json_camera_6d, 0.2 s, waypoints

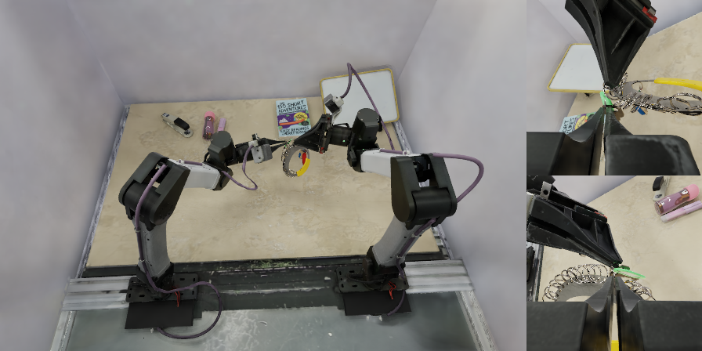R 108 -109 850, -97 -18 14, 22 -58 78, 2. L 59 -100 859, 97 -24 5, 24 97 8, 2. Camera 879, -1 -52 -86
{"right": {"position": [0.108, -0.109, 0.850], "rotation": [0.059, -0.791, -0.609, 0.222, -0.585, 0.780], "gripper": 0.002}, "left": {"position": [0.059, -0.100, 0.859], "rotation": [0.070, 0.067, -0.995, 0.239, 0.968, 0.082], "gripper": 0.002}}

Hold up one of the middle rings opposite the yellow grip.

{"right": {"position": [0.108, -0.109, 0.850], "rotation": [0.059, -0.791, -0.609, 0.222, -0.585, 0.780], "gripper": 0.000}, "left": {"position": [0.063, -0.101, 0.861], "rotation": [0.067, 0.065, -0.996, 0.234, 0.969, 0.079], "gripper": 0.000}}
